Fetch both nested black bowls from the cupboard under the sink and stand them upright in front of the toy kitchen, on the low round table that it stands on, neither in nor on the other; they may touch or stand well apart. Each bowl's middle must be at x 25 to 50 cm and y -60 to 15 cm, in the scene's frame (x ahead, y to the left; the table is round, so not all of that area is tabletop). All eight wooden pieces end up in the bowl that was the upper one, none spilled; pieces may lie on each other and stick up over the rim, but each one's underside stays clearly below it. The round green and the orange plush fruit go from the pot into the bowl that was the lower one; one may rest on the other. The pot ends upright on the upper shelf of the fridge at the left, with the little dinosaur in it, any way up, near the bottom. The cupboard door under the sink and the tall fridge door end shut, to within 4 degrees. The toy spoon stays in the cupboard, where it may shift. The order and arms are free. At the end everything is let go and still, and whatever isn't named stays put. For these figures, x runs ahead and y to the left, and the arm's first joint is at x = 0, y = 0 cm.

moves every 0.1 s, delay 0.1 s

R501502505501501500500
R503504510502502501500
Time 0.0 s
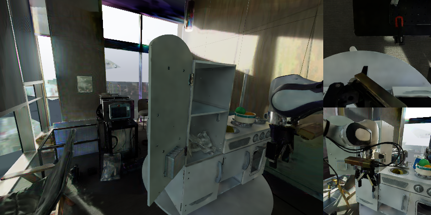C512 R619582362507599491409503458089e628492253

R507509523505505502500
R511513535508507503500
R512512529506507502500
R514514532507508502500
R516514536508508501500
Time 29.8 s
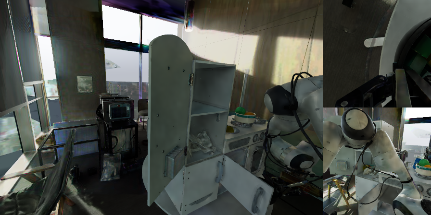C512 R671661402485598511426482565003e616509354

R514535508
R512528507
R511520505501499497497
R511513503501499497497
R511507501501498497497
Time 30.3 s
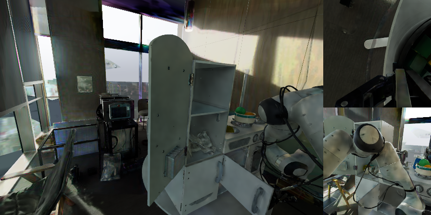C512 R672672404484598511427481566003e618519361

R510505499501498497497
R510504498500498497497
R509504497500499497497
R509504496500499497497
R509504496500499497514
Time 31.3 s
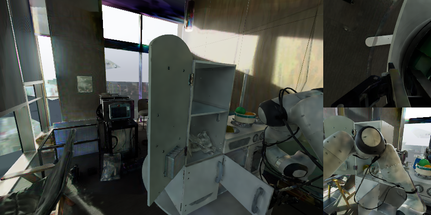C512 R675674404486598511426482565017e619520362

R501498499
R500498499
R500498499
R500498499
R500498499
R500494498
R501490498
R501485497
R501481497
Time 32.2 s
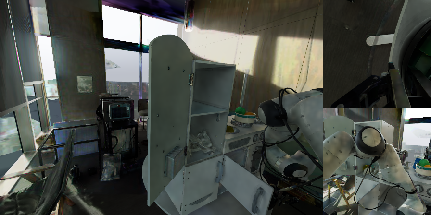C512 R676673404487599511425483565017e619520362

R499483497
R496486496
R493490495
R492492494
R491493494
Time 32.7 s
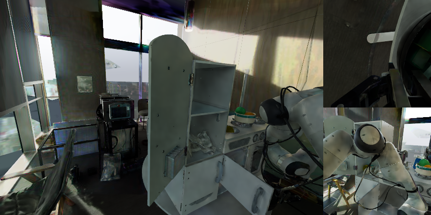C512 R677671405488599512425483564017e619519361

R492493496
R493494498
R495496499
R498499499
hold
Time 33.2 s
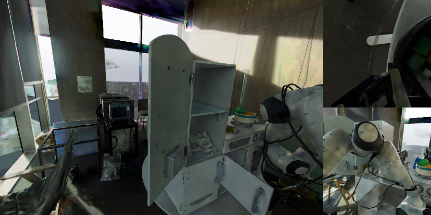C512 R675668403487599511426483565016e618517359

R501501500
R502502501
R501502501
R501502501
R501502501
R501502501
R501502501
R501502501
R501502501
R501502501
R501502501
R501502501
R501502501
R502502501
R501501502
R501501502
hold
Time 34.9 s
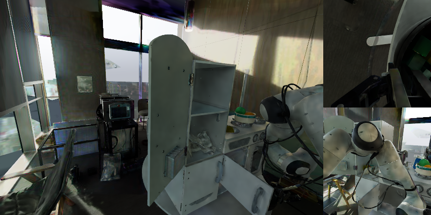C512 R675669403487599511426483565016e618517359

R501500501501500500484
R500500500500500500484
R500500500500500500486
hold
hold
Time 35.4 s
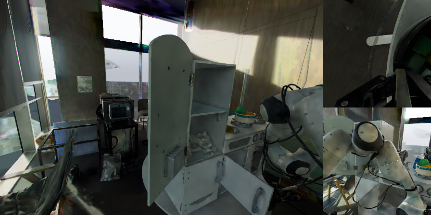C512 R675669403487599511426483565002e619517360

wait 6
R500495500
R500491500
R500478500
R500465500
R499453499
R495445498
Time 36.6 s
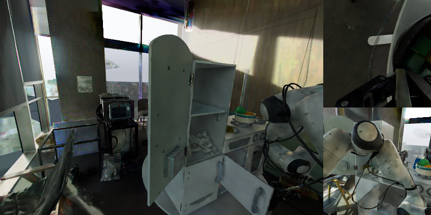C512 R677665405488599509424485564002e618514358

R491451496502502502498
R488460494502502502498
R488473492501502503498
R489483491500502503498
R490489491
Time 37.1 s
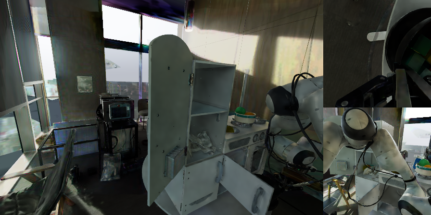C512 R677653405488599511425484564002e617507352

R491492492
R492492494
R492491495
R493491496
R495493497
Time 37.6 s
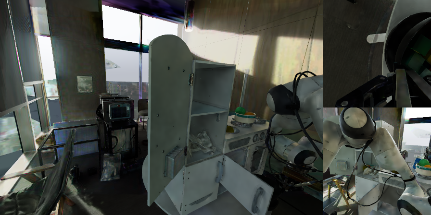C512 R676652404487599511426483565002e617506351

R497495498
R499498499
hold
R501502501
R502502501
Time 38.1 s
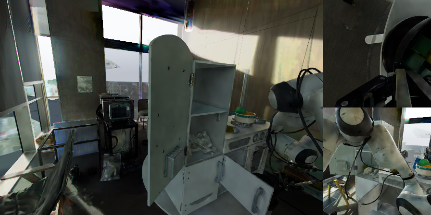C512 R675651403486598511426482565002e616504349

R502502501
R502502501
R502502501
R502502501
R502502501
R502502501
R502502501
R502502501
R502502501
R502502502
R501501502
R501501502
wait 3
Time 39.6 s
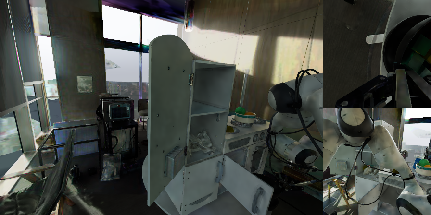C512 R675651404487599511426483565002e616505350

hold
R494500498500498500498
R488500495500496500498
R475500489500491500498
R463500483500486500498
R464498482501487499498
R459495479502485499498
R457493477502484499498
